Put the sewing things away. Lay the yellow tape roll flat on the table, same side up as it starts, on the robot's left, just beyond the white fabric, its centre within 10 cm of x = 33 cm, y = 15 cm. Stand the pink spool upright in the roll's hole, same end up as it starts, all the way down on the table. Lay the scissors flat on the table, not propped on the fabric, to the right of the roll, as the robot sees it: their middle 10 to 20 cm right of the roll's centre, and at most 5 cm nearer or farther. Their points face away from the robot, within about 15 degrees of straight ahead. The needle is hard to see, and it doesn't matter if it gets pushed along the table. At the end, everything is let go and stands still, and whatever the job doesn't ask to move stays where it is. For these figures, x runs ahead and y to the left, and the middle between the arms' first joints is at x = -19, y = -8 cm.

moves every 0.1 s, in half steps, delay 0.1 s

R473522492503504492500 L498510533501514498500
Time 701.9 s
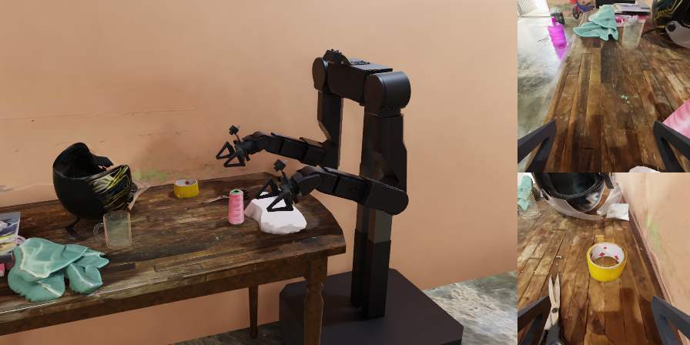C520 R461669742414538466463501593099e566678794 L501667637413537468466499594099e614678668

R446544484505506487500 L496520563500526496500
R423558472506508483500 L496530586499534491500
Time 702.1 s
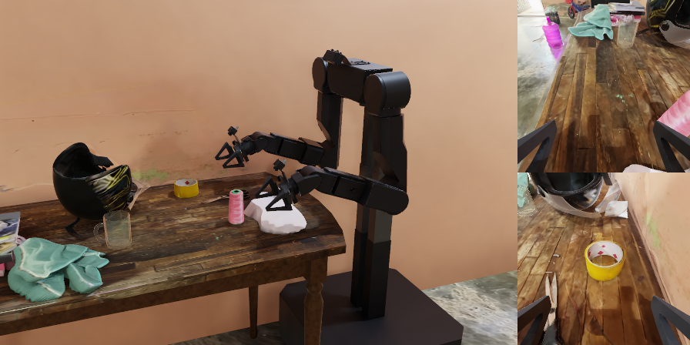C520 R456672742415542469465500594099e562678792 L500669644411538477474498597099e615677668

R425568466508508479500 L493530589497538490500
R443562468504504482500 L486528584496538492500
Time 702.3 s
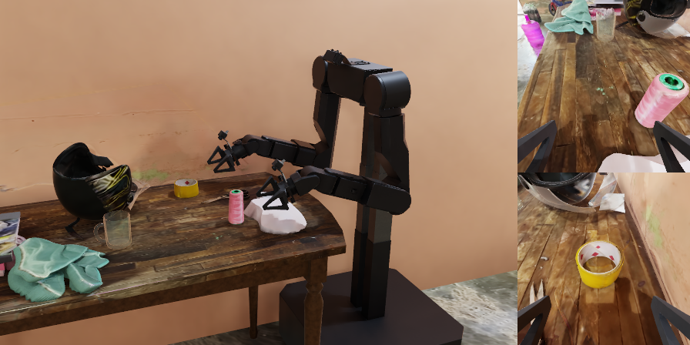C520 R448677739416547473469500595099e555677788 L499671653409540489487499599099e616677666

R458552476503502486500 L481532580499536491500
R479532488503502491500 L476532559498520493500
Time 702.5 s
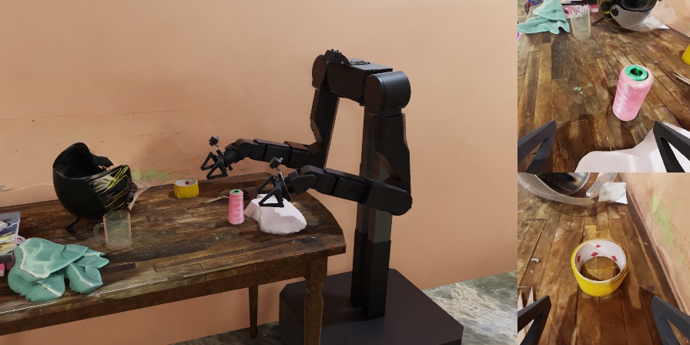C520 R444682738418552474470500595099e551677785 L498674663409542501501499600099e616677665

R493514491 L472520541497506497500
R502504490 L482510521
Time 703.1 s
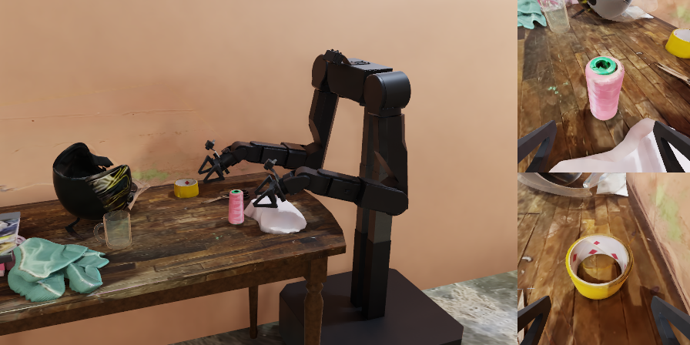C520 R443684737419553475470500595099e549677784 L495676668410544504504500600099e613677666

L494500498
hold
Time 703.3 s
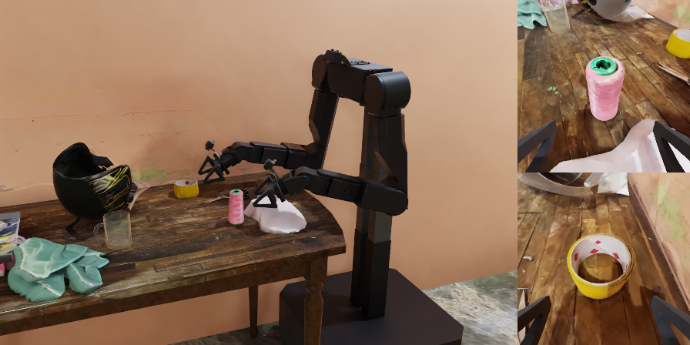C520 R443684736419553475470500595099e549677784 L495676668410544504504500600099e613677666

hold
hold
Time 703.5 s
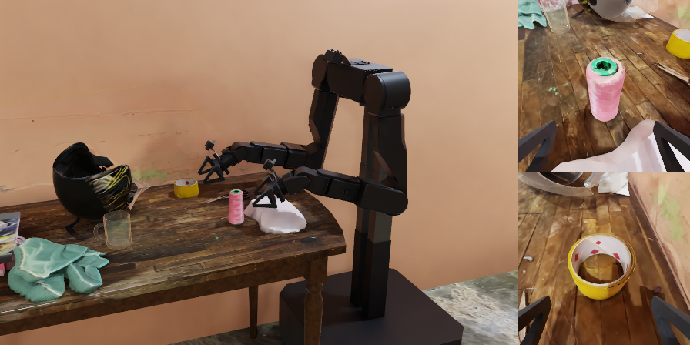C520 R443684736419553475470500595099e549677784 L495676668410544503504500600099e612677665

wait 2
R485510494 L480502501500502500500
R470522489 L461506501500506500500
R456530486 L445506503500510500500
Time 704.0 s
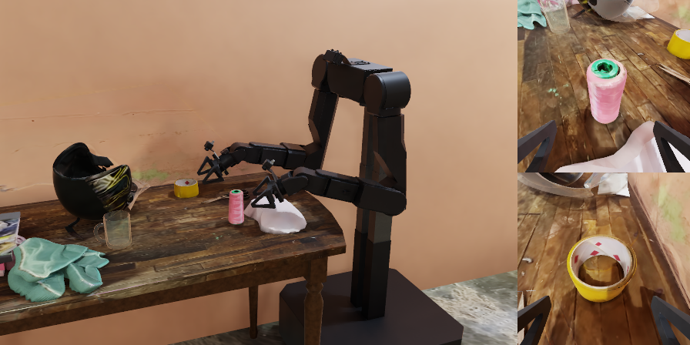C520 R440685735419552475470500595099e547676783 L491676667410544504505501600099e609677664

R454534485 L445512503503510499500
R454532485 L447516504501510498500
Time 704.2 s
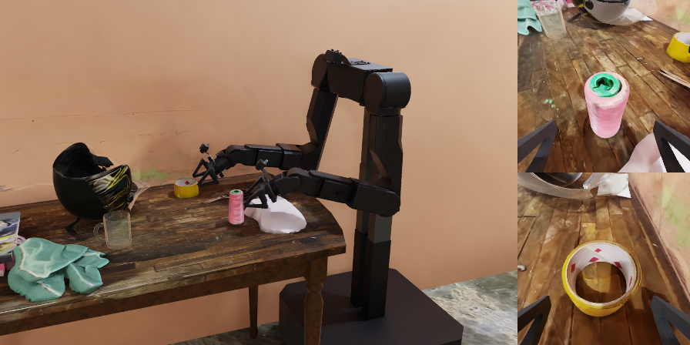C520 R435687734418552475470500596099e543675781 L485676668410543508509500600099e604677663

R454530485 L449518505501510498500
R462524486 L459514508501510498500
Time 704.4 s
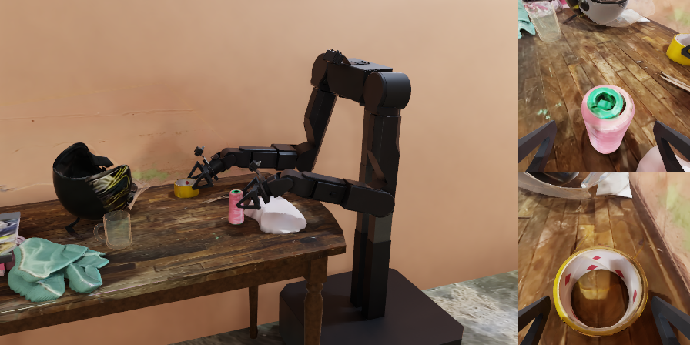C520 R430689732419552475471500596099e538674780 L480677668410543511512500599099e599677661

R470520489 L468512505501506498500
R485514494499500497460 L485510505501504498460
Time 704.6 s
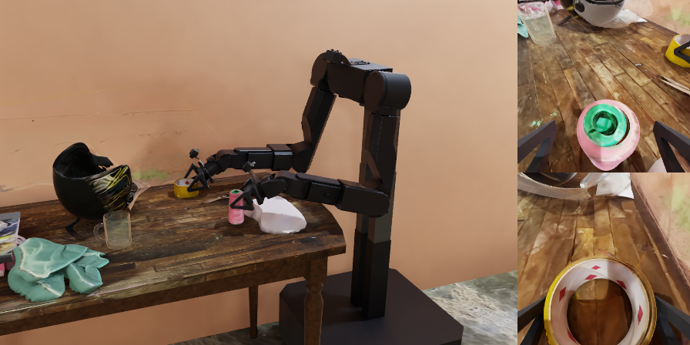C520 R427691731419553475471499596099e535673779 L477678668411543513514500599099e595676660

R496510499499500497460 L496508505501502498460
R502506501500500500460 L502504505501502498460
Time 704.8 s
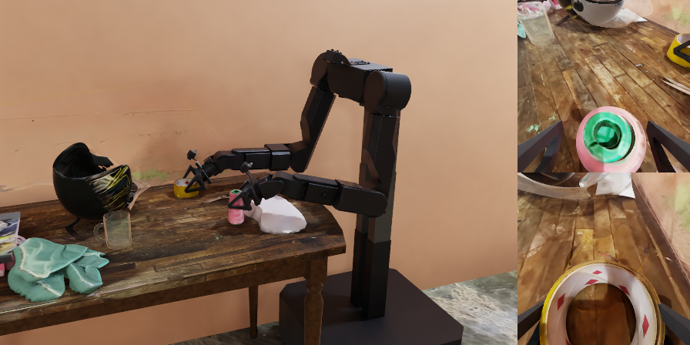C520 R426691731419553475471499596089e534672778 L476679668411543513515500599064e594676659

R502504501500500500460 L502502505501502498460
R504506500499500497460 L501500503500502500460
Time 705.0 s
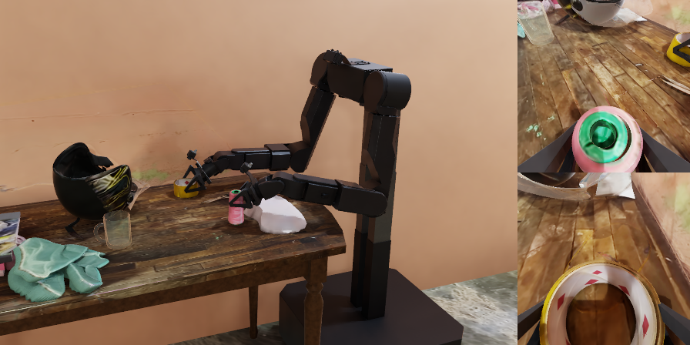C520 R426691731419553475471499596089e534672778 L476679668411543513515500599047e594676659

R504504501 L501500503500502500460
R502504501 L502502501501500498460
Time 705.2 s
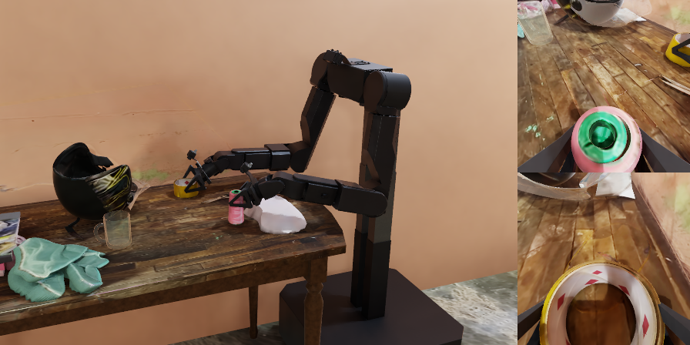C520 R426691731419553475471499596089e534672778 L476679669411543513515500599047e594676659

L502500501500500500460
R503480499 L501470498
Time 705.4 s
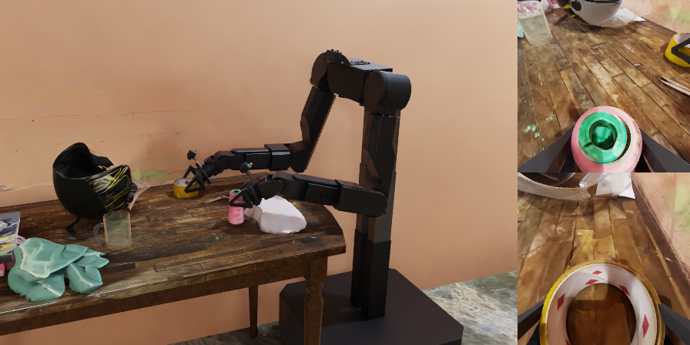C520 R426691731419553475471500596089e534672778 L476679669411543514515500599047e594676659

R503458497 L503440497
R509440482 L511422470
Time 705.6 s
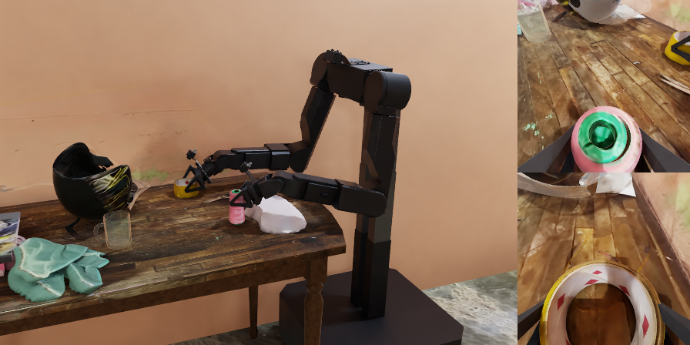C520 R427691731421556476470500596089e534672778 L477677669413547515516499599047e593676659

R512426466499500508490 L518412445499498508490
R516438457498498510490 L527442422495496507490
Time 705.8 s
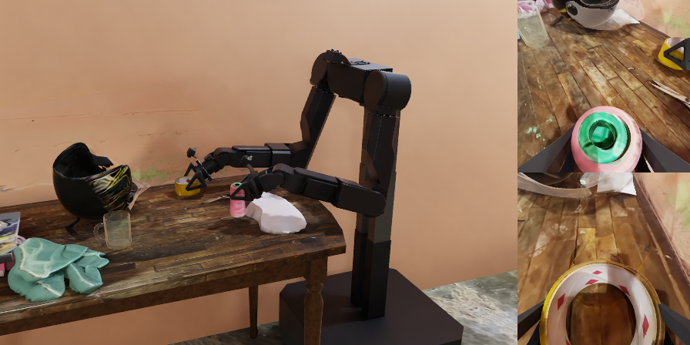C520 R428686729421557476471500596089e534672776 L478670667413546517517497598047e594675656

R516454457497498509490e500500489 L526464424495496507490
R508470479500500506490e497498501 L516484457
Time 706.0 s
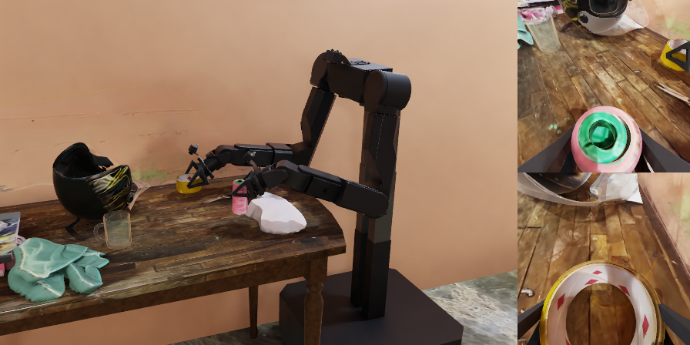C520 R430684724420555476471501596089e535673774 L480667661412544516517498599047e595674653

R502476494500498506490 L508490479
R495478507500500506490 L505492493
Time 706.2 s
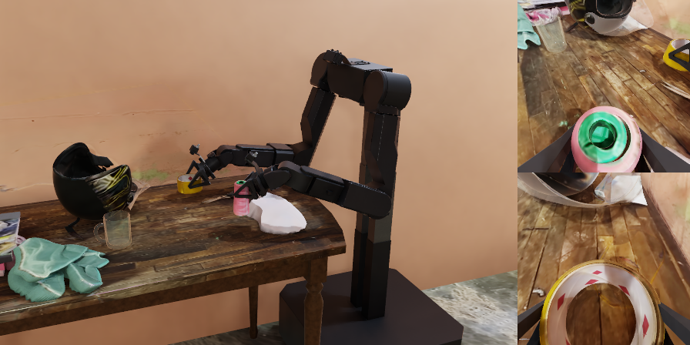C520 R431683722421555475470500595089e535672774 L481667659412544515516499599047e596673651

R495478509 L504492495
R495476507 L505492493
R495478507 L504492495
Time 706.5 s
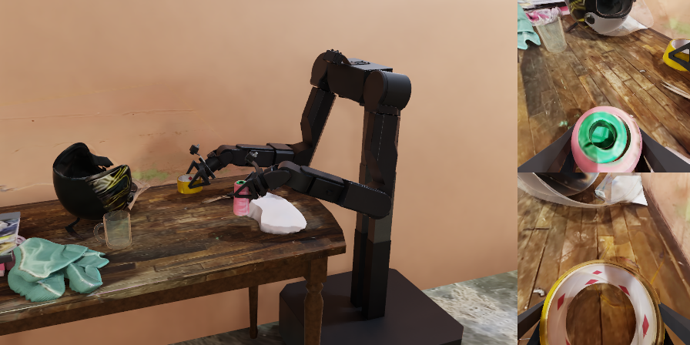C520 R431682722420555475470500595089e535672774 L481666659412544515516499599047e596673651

R495484507 L505492493
R497492508 L504496495
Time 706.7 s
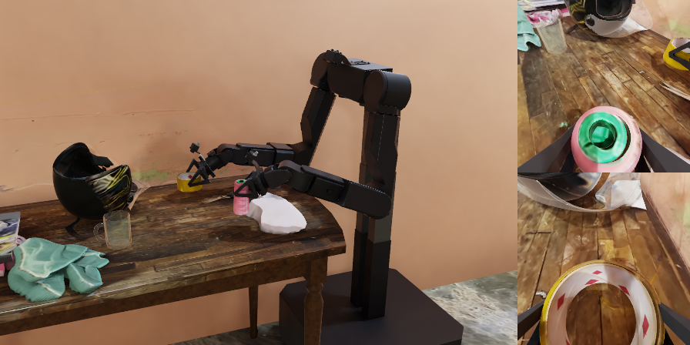C520 R431681722420554475470500595089e534672774 L481665659411543515516499599047e596673651

R498496506 L502500494
R499496502 L503502497
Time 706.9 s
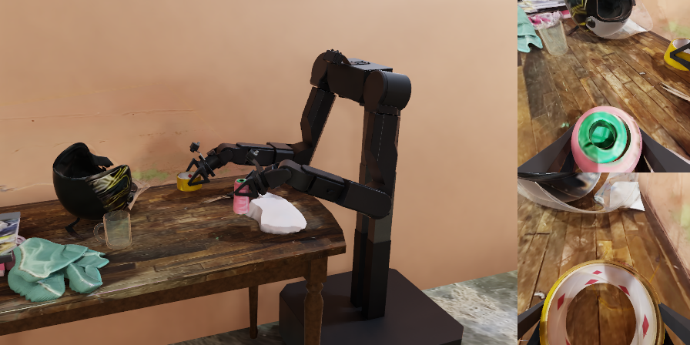C520 R430681723419553475470500596089e534672774 L481665658411543515516499599047e596673651

L503504497
hold
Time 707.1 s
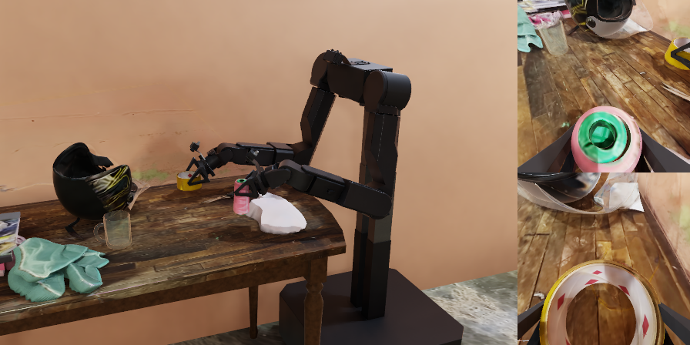C520 R430680723419553475470500596089e534672774 L481665658411543514516499599047e596673651

hold
hold
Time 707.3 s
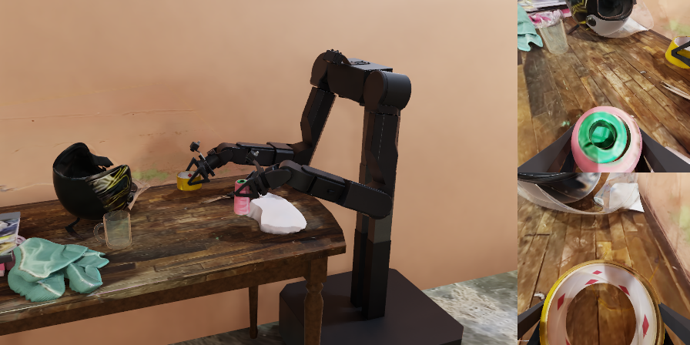C520 R430680723419553475470500596089e534672775 L481666658411544514516499599047e597673651

hold
R516500469500486500490 L512496474
R534500438500472500490 L523492449
R547502419498464499490 L537492418
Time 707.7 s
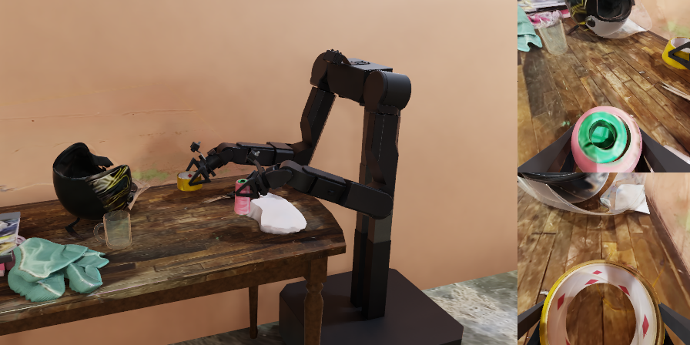C520 R433679717422553467461499592089e534672775 L483665654411543515517499599047e599672648

R550506416499462497490 L542494409
R549508418501464498490 L543494407
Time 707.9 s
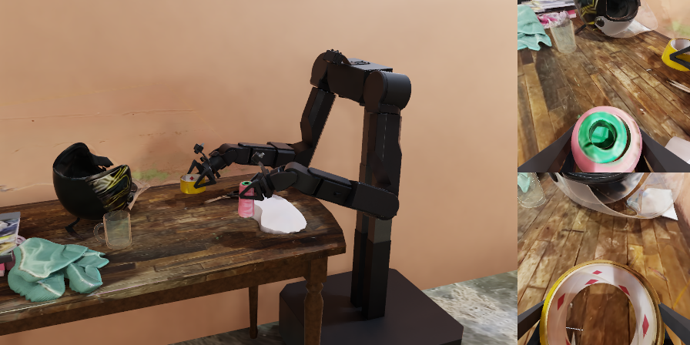C520 R438680708427553456448500585089e534672775 L488663646411543516517499599047e603670643

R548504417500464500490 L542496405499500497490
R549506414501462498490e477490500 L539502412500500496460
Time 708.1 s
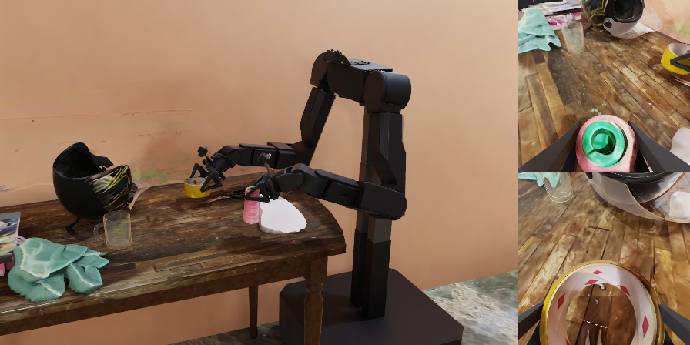C520 R444680699434552446437500578089e533672775 L492660638410541517518500598029e607667637

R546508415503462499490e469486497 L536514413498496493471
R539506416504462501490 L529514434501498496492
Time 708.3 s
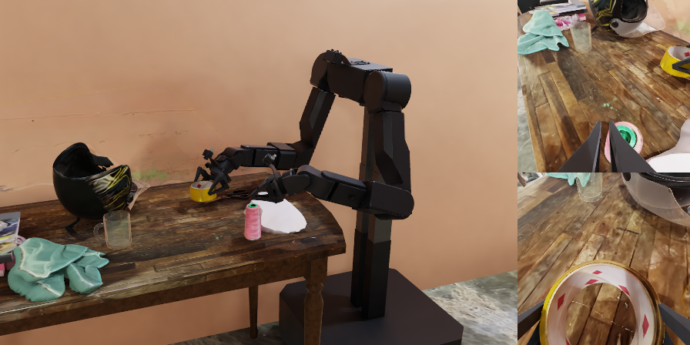C520 R450680690442552437426499567089e531671775 L495660629411542516518501598000e610664632

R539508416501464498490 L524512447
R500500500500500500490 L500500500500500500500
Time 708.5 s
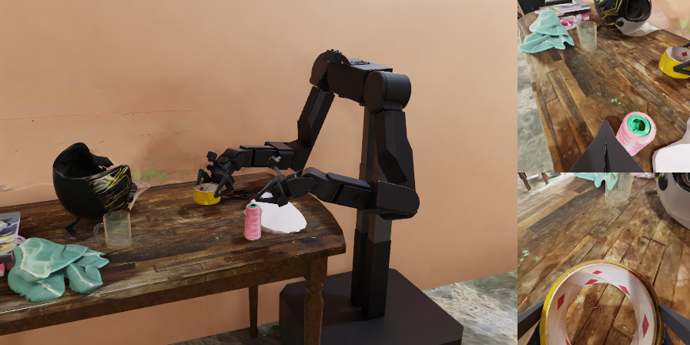C520 R454679682451552430418499557089e529670774 L498659624411542516518501598000e613662630

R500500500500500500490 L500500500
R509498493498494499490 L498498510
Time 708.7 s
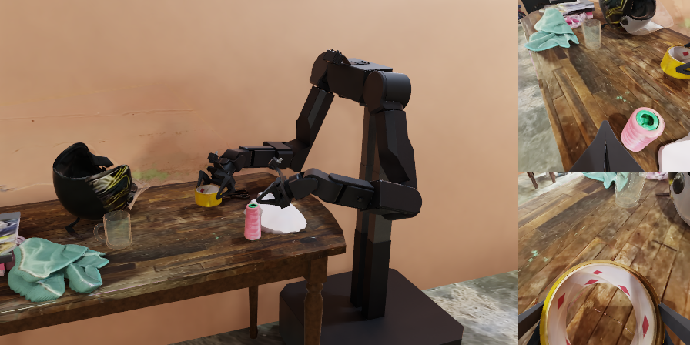C520 R453679683449552431419498558089e528669774 L498659624410542515517502598000e613662629

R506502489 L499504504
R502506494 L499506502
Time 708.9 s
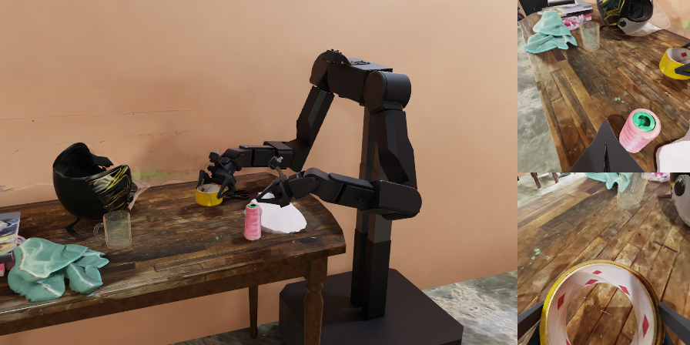C520 R454679682451552430418498557089e528669774 L498659624410542516518502598000e613662629

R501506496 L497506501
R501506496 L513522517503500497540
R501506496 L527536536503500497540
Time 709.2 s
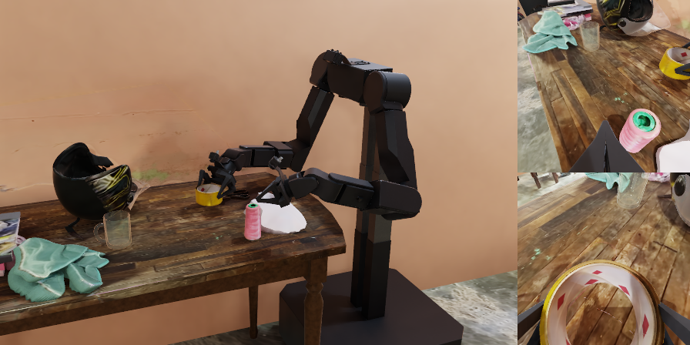C520 R454679682451551430418498556089e528669774 L498659624410542516518501598008e615662630

R500504496 L541550551503500497540
R500504496 L539548555503500497540
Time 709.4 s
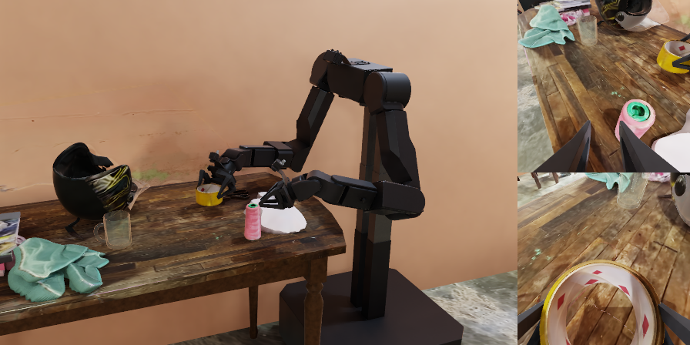C520 R454679682451552430417498556089e528669774 L503665628411543516518501598042e619663633

R499504497 L531548548503500497540
L525548541504500500540
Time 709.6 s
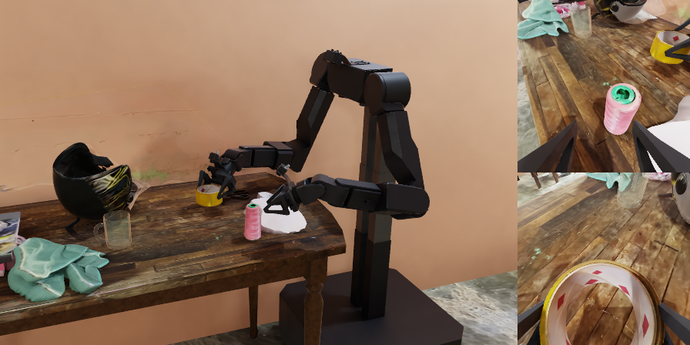C520 R454679682451552430417499556089e528669774 L506669633412544516518501598073e623665637

L516548532504500500527
L508546524503500499513
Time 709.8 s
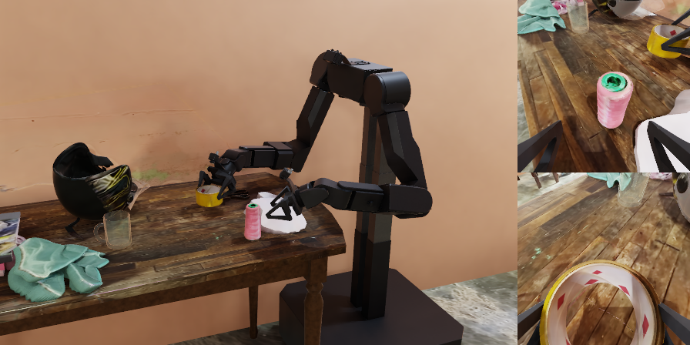C520 R455679682451552430417499556089e528670774 L508674635412544516517500598096e625666639

L500528513
L500520511
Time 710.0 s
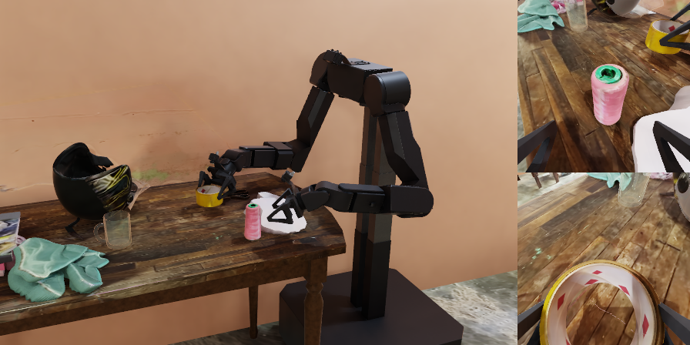C520 R455679682451552430417499556089e528670774 L508675636411543515517501599098e626666641

L501514509
L499514508
